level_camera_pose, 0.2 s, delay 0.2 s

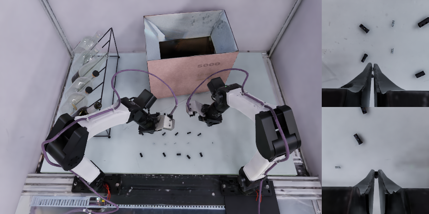R 191 903 445, -39 92 -4, -3 3 100, 7. L -61 893 404, 48 88 -2, -12 5 -99, 3. Camera 954, -2 86 51, 100 3 0
R548726361461592496497503600007 L485723351548588498488505401003

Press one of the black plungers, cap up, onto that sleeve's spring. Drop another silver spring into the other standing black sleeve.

R542718371431572511510495599002 L491717358571568519521505402001
